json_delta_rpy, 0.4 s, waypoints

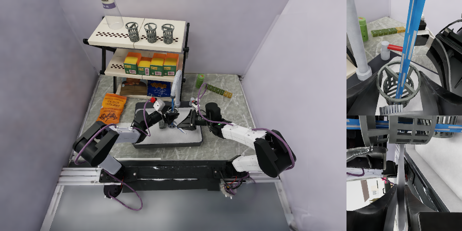R 222 -27 158, 23 93 -29, 10 -32 -94, 12. L 301 0 187, 52 -85 12, -85 -50 13, 57. Camera -131 33 864, 51 -3 -86, -3 -100 2

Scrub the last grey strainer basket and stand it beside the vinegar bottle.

{"right": {"position": {"x": -16.0, "y": -5.5, "z": -3.2}, "rotation": {"roll": 0.5, "pitch": 0.0, "yaw": 0.5}, "grip": 0.00}, "left": {"position": {"x": 0.6, "y": 0.4, "z": 0.2}, "rotation": {"roll": 0.3, "pitch": -0.3, "yaw": -0.2}, "grip": 0.19}}
